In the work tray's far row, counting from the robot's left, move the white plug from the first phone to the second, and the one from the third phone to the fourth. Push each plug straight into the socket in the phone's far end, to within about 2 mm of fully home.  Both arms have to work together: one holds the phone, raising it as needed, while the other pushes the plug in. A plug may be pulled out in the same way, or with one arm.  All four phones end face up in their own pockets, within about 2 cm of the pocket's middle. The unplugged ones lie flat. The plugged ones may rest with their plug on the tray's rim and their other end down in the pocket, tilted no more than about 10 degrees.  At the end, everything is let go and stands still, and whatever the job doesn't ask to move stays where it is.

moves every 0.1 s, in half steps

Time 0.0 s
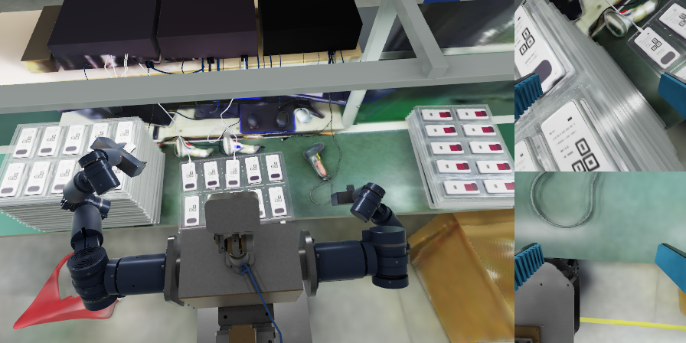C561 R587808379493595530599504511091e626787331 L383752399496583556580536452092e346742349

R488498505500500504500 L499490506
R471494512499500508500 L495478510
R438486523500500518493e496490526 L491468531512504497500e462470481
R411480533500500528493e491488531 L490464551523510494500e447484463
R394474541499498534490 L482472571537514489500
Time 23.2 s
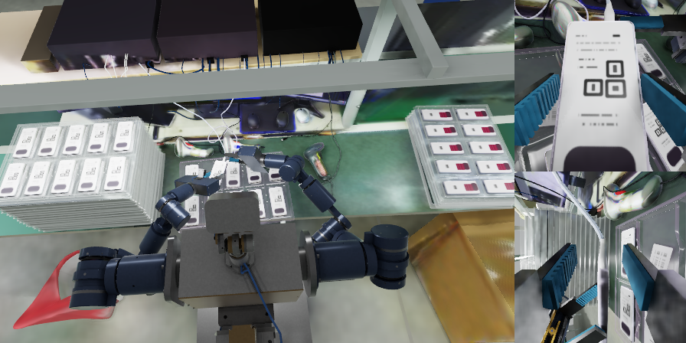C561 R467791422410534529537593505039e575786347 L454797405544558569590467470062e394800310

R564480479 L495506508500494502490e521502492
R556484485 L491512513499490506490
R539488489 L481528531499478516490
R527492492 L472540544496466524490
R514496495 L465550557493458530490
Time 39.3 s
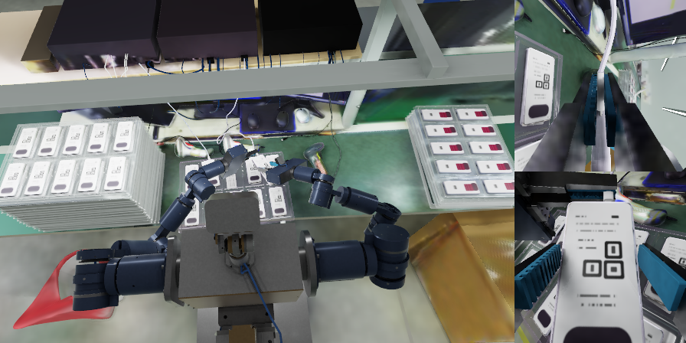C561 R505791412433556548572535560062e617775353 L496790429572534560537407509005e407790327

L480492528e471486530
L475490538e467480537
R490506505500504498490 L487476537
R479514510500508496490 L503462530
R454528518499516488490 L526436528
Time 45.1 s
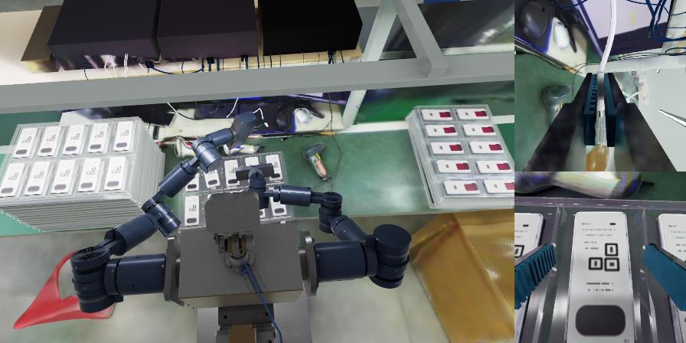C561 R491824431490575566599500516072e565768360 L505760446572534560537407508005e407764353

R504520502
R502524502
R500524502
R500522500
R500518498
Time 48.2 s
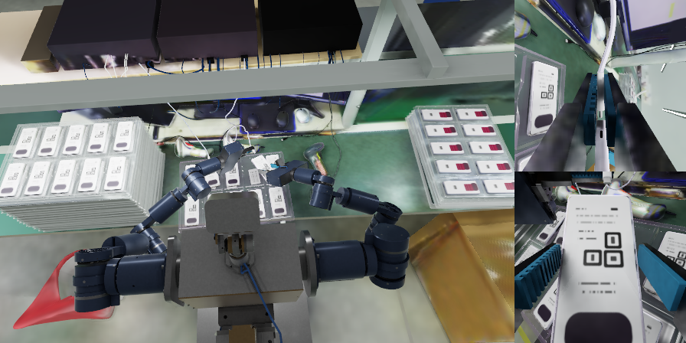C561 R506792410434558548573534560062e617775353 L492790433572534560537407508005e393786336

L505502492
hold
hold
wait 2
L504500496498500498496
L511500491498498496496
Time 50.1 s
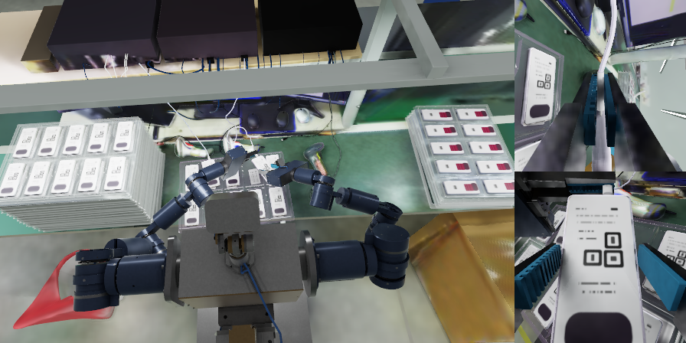C561 R506792410434558548573534559062e618775353 L496791428572533561536407509005e397789331

L507502491
L504502494
L502502496
hold
hold
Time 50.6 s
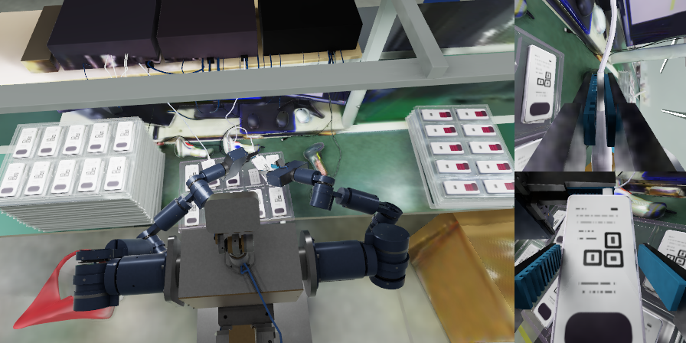C561 R506792409434559547573534560062e618775353 L496791427572533561536407509005e397790331

hold
L500498502500502500514
L498498504500502500513
L492498497498500500514
L485494491500500500509
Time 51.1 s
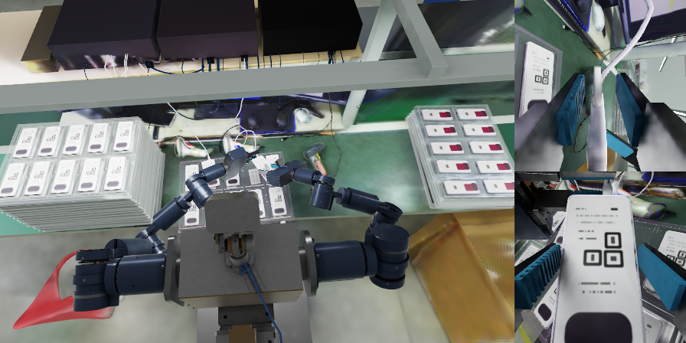C561 R506792409434558548573534560062e617775353 L496790427573533560535407509026e395790330

L464484475500500500516
L447478459500500500513
R493508507500506498490 L428468448e455522464
R489516515501510494490 L413462442e447520463
R473534530503522484490 L410462444
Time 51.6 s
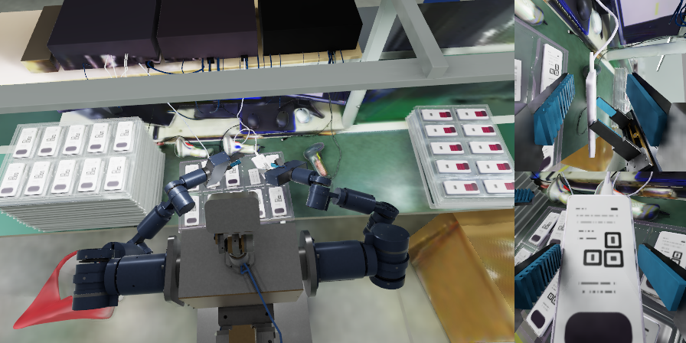C561 R505794413440561553578530554062e611775354 L478781415573533560535407508041e384794324

R460550543504534478490 L416464449
R445560552507542470490 L435472460
R439570561507550464490 L452478470
R441566551507542470490 L468486479
R450560540506532476490 L477492486
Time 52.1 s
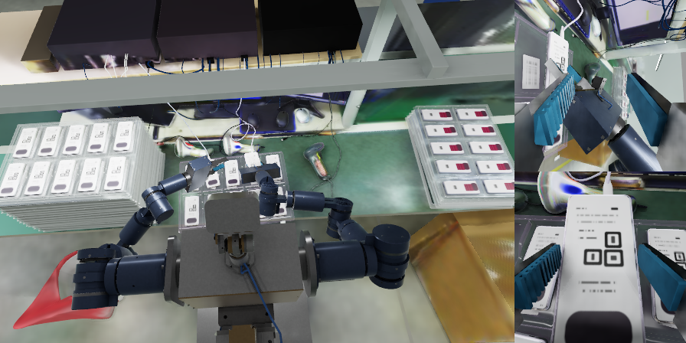C561 R492813427482568571598505520062e574774358 L465774406573533561535407508041e373794320

R470552524503520486490 L487496493
R481542508503508494490 L494498496
R494534503
R498526500
R498516500
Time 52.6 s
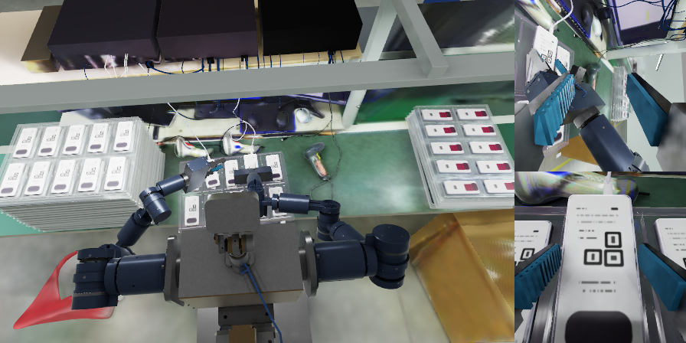C561 R490822430491568573599500513062e564773355 L463774405573533560535407509041e372794319

R500508500
hold
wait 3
R500508500
R502516500498502500490
R502520500
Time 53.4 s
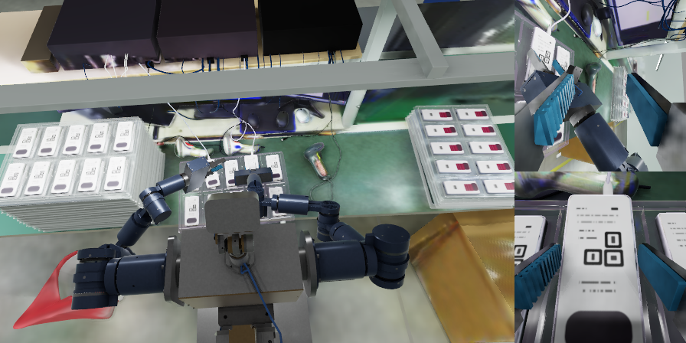C561 R490824430491568573599499512062e564774354 L463774405573533560535407509041e372794319

R500518500
R500516500
R498516500
R500510500500500498514
R500506500500500498511
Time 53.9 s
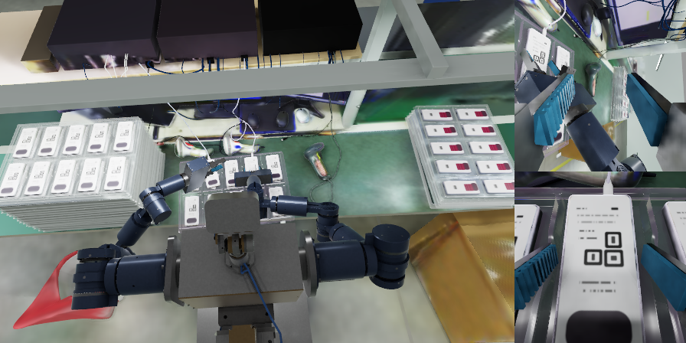C561 R490828430492568573599499512071e563774354 L463774405573533560535407509041e372794319

hold
hold
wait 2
R500490500
R500478500
R500460498500500502512
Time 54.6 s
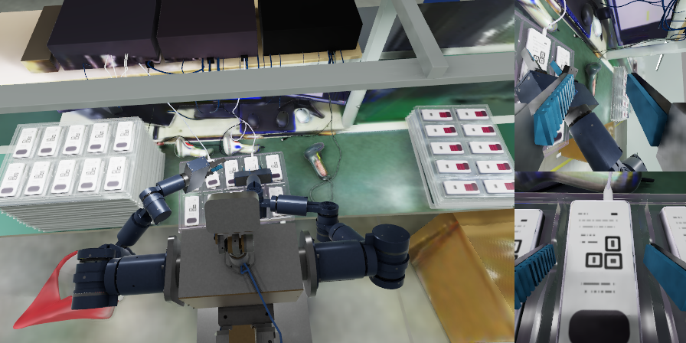C561 R490826430492568573599499512072e563774354 L463774405573533560535407509041e372794319

R502446498500500500512
R518450481500500500506
R531460467
R544466454
R549464444
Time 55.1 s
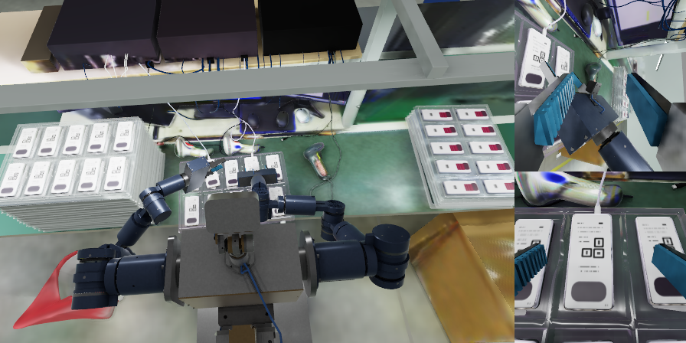C561 R494814423491568573599500513086e568774356 L463774405573533560535407509041e372794319

R544472454
R533480465
R524486476
R515490483
R509496491
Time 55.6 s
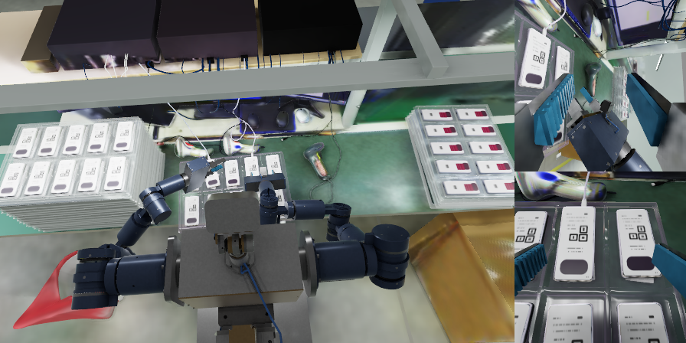C561 R502808414491568573599500513086e574778355 L463774405573533560535407509041e372794319

R504498494
hold
hold
hold
hold
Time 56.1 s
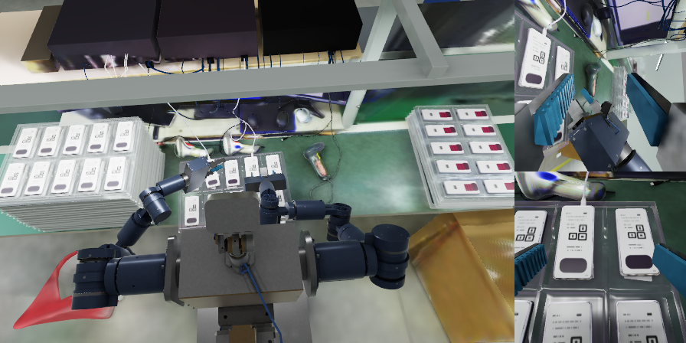C561 R503808413491568573599500513087e575778354 L463774405573533560535407509041e372794319

hold
hold
hold
hold
hold
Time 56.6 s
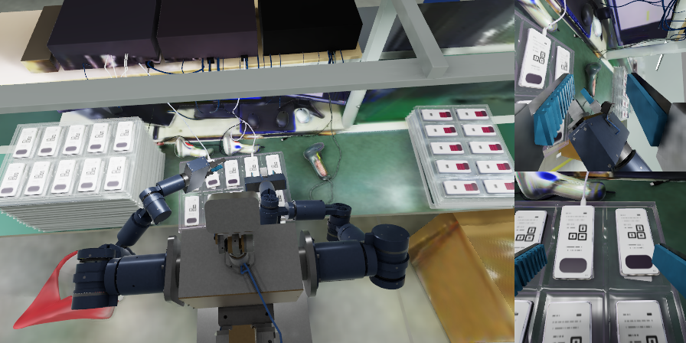C561 R503808413491568573599500513087e575778354 L463774405573533560535407509041e372794319

hold
hold
hold
hold
hold
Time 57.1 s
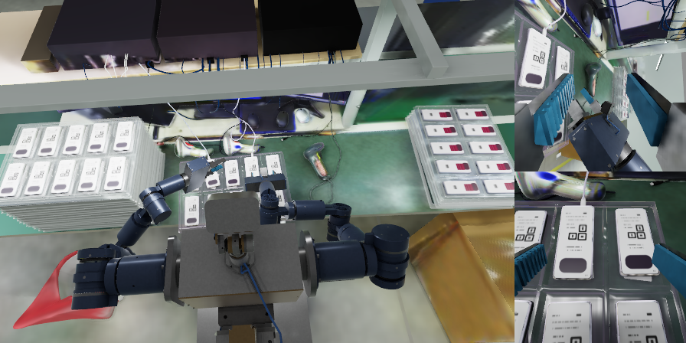C561 R503808413491568573599500513087e575778354 L463774405573533560535407509041e372794319

done
